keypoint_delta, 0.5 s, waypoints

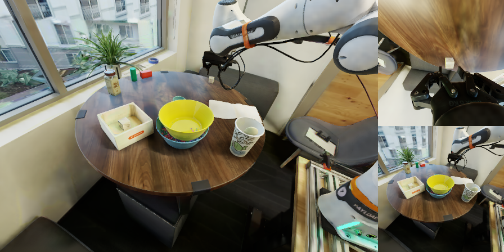R 172 355 855, 8 94 33, -98 1 21, 53. Camera 413, 7 66 74, 100 -10 0

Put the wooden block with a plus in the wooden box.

R502531503492500506500499498
